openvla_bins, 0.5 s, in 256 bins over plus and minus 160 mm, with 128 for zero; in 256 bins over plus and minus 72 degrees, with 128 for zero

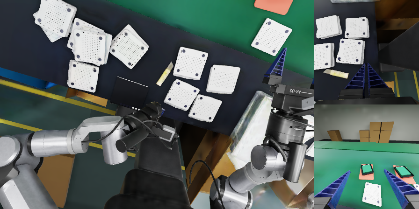R 377 -128 539, 15 -97 -20, 99 14 7, 103. L 21 27 809, 54 -21 82, -32 85 43, 10. Camera 767, 0 46 -89

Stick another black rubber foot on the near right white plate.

128 128 128 128 128 128 255 174 126 124 128 128 128 5
